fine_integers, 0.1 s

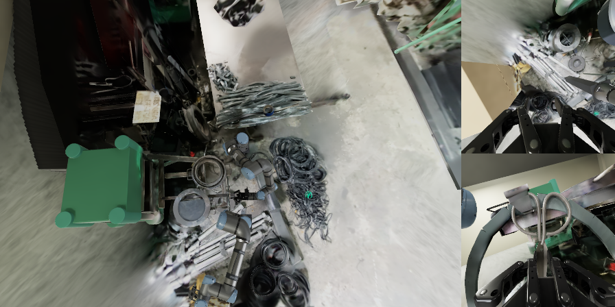R 114 135 -9, 100 0 1, 1 -95 -31, 27. L 298 836 394, 0 0 -100, -34 -94 0, 60. Camera 119 366 2182, 0 -29 -96, -100 1 0
11356,13544,-930,-20364,3161,-20650,2657,29798,83601,39430,30929,-5366,31,6023

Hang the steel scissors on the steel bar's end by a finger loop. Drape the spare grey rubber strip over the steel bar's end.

11699,13906,-2015,-20357,3167,-20631,25,29801,83606,39417,30929,-5360,29,5980
